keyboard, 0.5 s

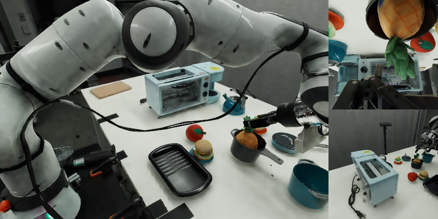R 305 387 570, -44 60 67, -85 -5 -52, 72. Camera 554, -2 50 87, 100 4 0

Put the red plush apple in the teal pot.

> a24 r35 w3 k7 e4 l6
